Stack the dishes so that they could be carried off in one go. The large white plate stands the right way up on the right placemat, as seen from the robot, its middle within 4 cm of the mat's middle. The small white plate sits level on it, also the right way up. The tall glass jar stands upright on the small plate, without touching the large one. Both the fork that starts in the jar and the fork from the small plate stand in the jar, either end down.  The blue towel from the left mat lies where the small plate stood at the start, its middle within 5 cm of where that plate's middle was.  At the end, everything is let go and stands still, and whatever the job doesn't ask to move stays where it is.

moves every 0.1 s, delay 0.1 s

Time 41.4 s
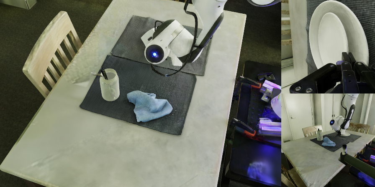C552 R529735511517559578488580442005e587602438

R498505500
R500503500
R501501499
R501501499
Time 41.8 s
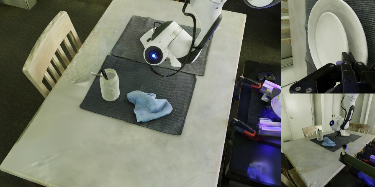C552 R528736511517559579488581442005e586603438

R501501499
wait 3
R502500499
R502500499
R502500499
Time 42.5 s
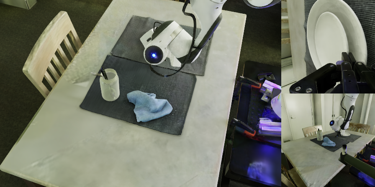C552 R528737511517560578487580442005e586603438

R502500499499500500514
R502500499499500500509
R502499499499500500509
R503498500
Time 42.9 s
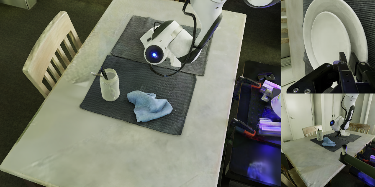C552 R528737512516561578487579441013e586603438

R501493492
R500488484
R495476472498499498500
R490464461495498497500
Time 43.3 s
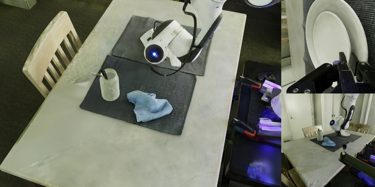C552 R527737511516561578487579440014e587602438

R479451449489495495500
R470441443485493493500
R465437443481491491500
R463438445478489491500
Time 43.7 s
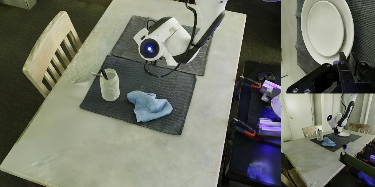C552 R518728496512570570492571430014e591597436

R462443449476487491500
R462448452475486491500
R461453453474485491500
R460457452474484492500
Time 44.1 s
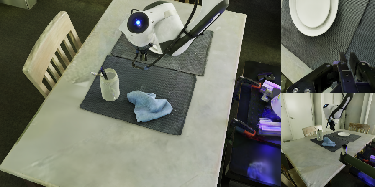C552 R504713479507585552506552415014e598590434

R458459450473482493500
R456460448473481494500
R454462445474481495500
R450465443474482496500
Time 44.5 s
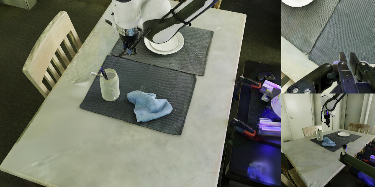C552 R491700465502595530523529407014e599589436

R451474444477484497500
R453481447479486497500
R461495456483488497500
R468505463486491497500
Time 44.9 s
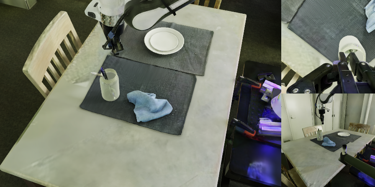C552 R477691450498599511537511408014e594594437

R479512474490493497500
R489515480492495496500
R496510485494496496500
R499504487495496496500
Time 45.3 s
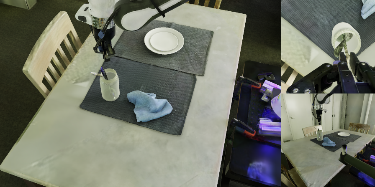C552 R470694445497600504541505409014e589600439

R501499487496497497500
R502497487496497497500
R503497487497497497500
R503497488497497496500
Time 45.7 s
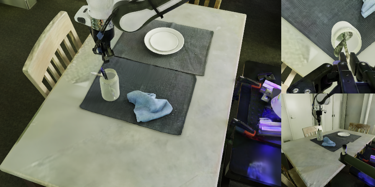C552 R469695445497600502542503409014e588601439

R503498490497498497500
R501499494498499498500
R500501498
hold
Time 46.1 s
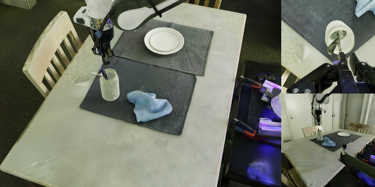C552 R470694442499600500544500410014e588601439

R500502502
R501501501
R501500501
hold
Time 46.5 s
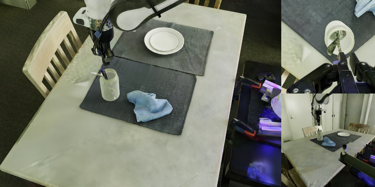C552 R470695442500600499544499410014e587602439

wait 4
R501501500501498500540
R501503501501497500540
R501509501501496500540
R502513502500495500540
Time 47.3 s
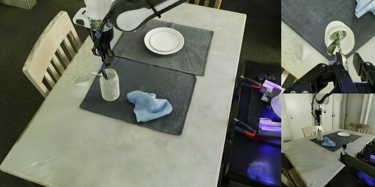C552 R470695442500600499545499411030e587602439

R502522503500495500540
R502529503500495500540
R501538503500496501536
R500544502501497502527
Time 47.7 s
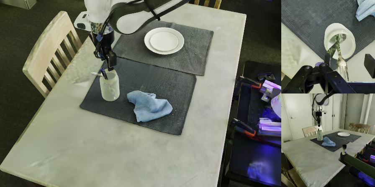C552 R471700442502600499549498413065e586603439

R499543502501498502518
R499540502502499502509
R498532503
R498525503502499502500
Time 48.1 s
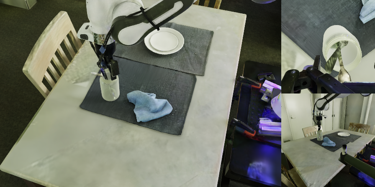C552 R471711442501600498549497413088e584607440

R498515503503499502500
R498509503503499502500
R498505503503499502500
R498503502503499502500
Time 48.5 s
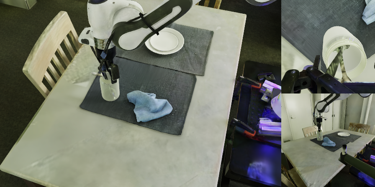C552 R471715442501600497549497413088e583609440

R499503502503499501500
R499503502503499501500
R499503502
R500503501
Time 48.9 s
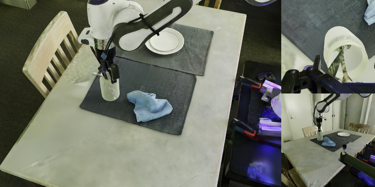C552 R471716443501600499550499414088e583609440

R500502500
hold
hold
hold
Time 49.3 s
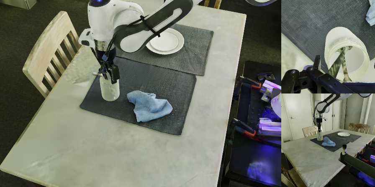C552 R471716443500600500551500414088e583609440

hold
R500500499499500500460
R500500499499500500460
R500500500499500500460
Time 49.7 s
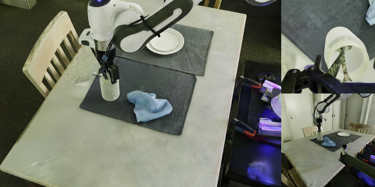C552 R471716443500600500550500413081e583609440

R500500500499500500460
R500500500499500500460
R500500500500500500460
R500495500500500500460
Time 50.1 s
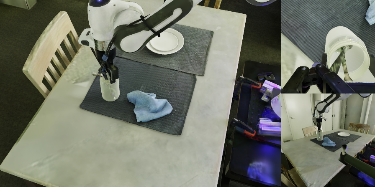C552 R471716443500600500550500413069e583608440

R500490500
R501478502
R502467503
R513459517500502500490
R524453531500504499490
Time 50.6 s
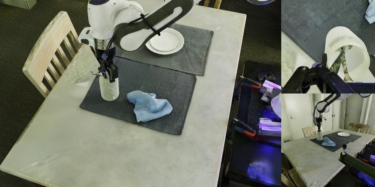C552 R470714443499600500550500413069e584607441

R539456548500507499490
R552462557499509498490
R560470562499510498490
R563475562499510499490
